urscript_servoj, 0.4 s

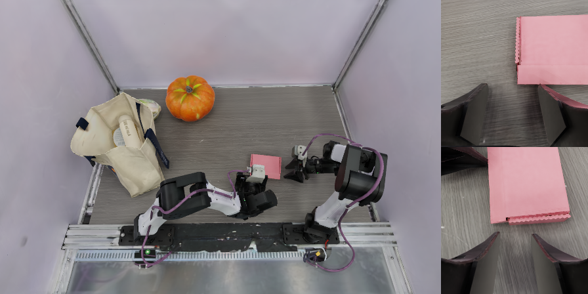R joints -19 97 42 -47 -61 -103, 245 -250 37, 19 86 -47, 97 -23 -1, 39. L joints -78 123 65 9 -66 -43, 224 -92 27, 94 -9 -32, -11 -99 -6, 65. Camera -168 12 962, 50 1 -87, -1 -100 -2
servoj([-0.3304, 1.6914, 0.7402, -0.8220, -1.0708, -1.7917]) # right
rq_move(140) # right
servoj([-1.3690, 2.1407, 1.1305, 0.1562, -1.1481, -0.7439]) # left
rq_move(66) # left

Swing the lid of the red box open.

rq_move(138) # right
servoj([-1.3672, 2.0881, 1.1232, 0.1319, -1.1550, -0.7516]) # left
rq_move(67) # left
